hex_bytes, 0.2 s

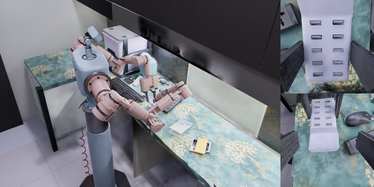R 140 1127 1566, -33 76 56, 87 1 50, 81. L 85 1175 1638, 13 97 -21, -85 0 -52, 59. Camera 1292, 0 56 83, 100 0 0

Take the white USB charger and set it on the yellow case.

86F7C983081C7F47CA013800800800800800800703
